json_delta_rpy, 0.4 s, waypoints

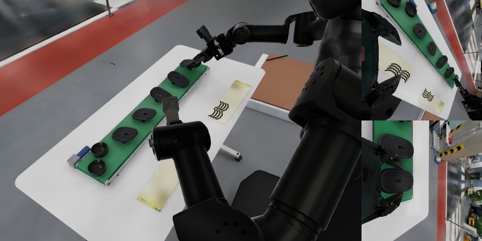R 613 -385 65, 74 -3 -67, -3 -100 1, 80. L 418 156 106, 41 -50 -76, -77 -64 0, 96. Camera 113 645 799, 33 -62 -72, -88 -47 0

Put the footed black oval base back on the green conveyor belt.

{"right": {"position": {"x": 1.2, "y": 1.4, "z": -10.8}, "rotation": {"roll": 0.4, "pitch": 4.6, "yaw": 0.0}, "grip": 0.72}, "left": {"position": {"x": 0.0, "y": 0.1, "z": -0.1}, "rotation": {"roll": 0.0, "pitch": 0.0, "yaw": 0.1}}}
